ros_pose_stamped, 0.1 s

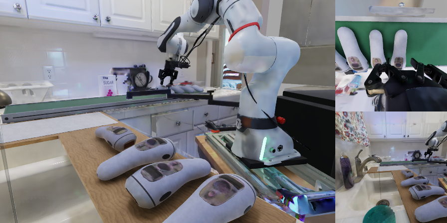R 181 -772 114, 17 -21 -96, 89 45 6, 76. Camera 400 591 237, -16 -96 -22, -99 17 0
pose: {position: {x: 0.1813, y: -0.7725, z: 0.1139}, orientation: {x: 0.520, y: 0.843, z: -0.045, w: 0.130}}
gripper: {position: 0.0758}

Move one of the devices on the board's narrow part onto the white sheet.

pose: {position: {x: 0.1778, y: -0.7654, z: 0.1377}, orientation: {x: 0.520, y: 0.844, z: -0.042, w: 0.125}}
gripper: {position: 0.0757}
